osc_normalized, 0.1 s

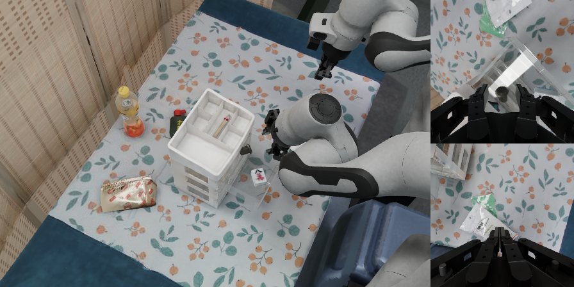R 324 -263 276, 16 2 -99, 16 -99 0, 1. L 386 -38 220, 34 -19 -92, -55 75 -36, 41. Camera 264 610 1327, 20 -46 -87, -92 -39 0

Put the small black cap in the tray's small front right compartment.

[0.000, 0.000, 0.000, 0.000, 0.000, 0.000, 1.00, 0.007, 0.008, -0.006, 0.049, -0.054, -0.088, 0.00]
